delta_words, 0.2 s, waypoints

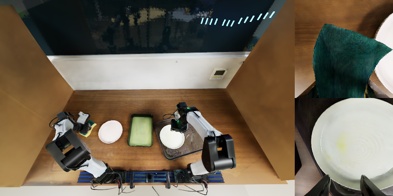R 173 768 327, -24 97 -1, 97 24 -6, 32. L -451 773 350, 7 92 38, 99 -1 -16, 44. Camera 879, -1 78 63, 100 2 0

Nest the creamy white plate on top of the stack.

R right 71 up 2 near 2 tipaway 3 ccw 4 tipleft 1 open 2 L close 44
